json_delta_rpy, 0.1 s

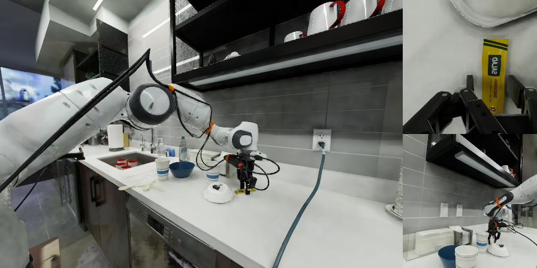R 736 -173 11, -2 2 -100, 55 84 0, 45. Camera 111 -438 359, 74 67 -9, 67 -74 0

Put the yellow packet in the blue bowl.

{"arm": {"position": {"x": 0.0, "y": -0.2, "z": -0.5}, "grip": 0.05}}
